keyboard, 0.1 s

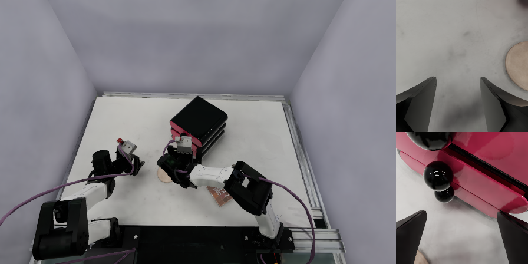R -24 866 447, 15 38 91, 99 -8 -13, 88. L -249 863 415, 50 41 76, 84 -1 -55, 58. Camera 938, 2 84 55, 100 -3 0

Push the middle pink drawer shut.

R> d2 w1 q1
